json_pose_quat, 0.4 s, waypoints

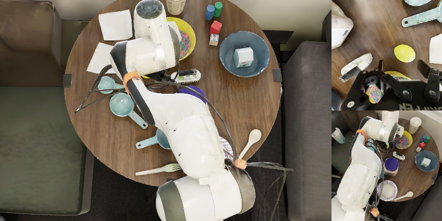R 667 187 73, 0 1 -100, 38 92 1, 80. Camera 147 117 1219, 30 1 -95, 4 -100 0
{"arm": {"position": [0.667, 0.187, 0.073], "rotation": [0.001, -0.194, -0.981, -0.007], "gripper": 0.080}}

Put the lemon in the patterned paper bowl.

{"arm": {"position": [0.669, 0.208, 0.073], "rotation": [0.002, -0.190, -0.982, 0.000]}}
